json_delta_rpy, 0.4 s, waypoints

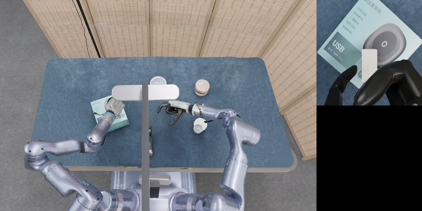R 397 -26 200, -64 74 -19, 77 63 -12, 80, tips -15 78 135, -24 143 147, -31 83 98, -43 82 79, -60 84 69. L 451 255 137, 11 24 -96, 91 -42 0, 43, tips 0 84 128, 14 120 154, 20 80 97, 33 82 79, 48 86 68. Camera 16 -7 1215, 40 2 -91, 4 -100 0

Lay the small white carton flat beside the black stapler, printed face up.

{"right": {"position": {"x": -0.3, "y": -0.4, "z": -0.1}, "grip": 0.84, "thumb": {"thumb_x": 0.1, "thumb_y": 0.5, "thumb_z": -0.4}, "index": {"index_x": 0.0, "index_y": -0.2, "index_z": 0.0}}, "left": {"position": {"x": 1.0, "y": 4.1, "z": -22.2}, "rotation": {"roll": 0.0, "pitch": 0.2, "yaw": 0.0}, "grip": 0.43, "thumb": {"thumb_x": -0.1, "thumb_y": 0.4, "thumb_z": -0.7}, "index": {"index_x": 0.0, "index_y": -0.1, "index_z": 0.0}}}
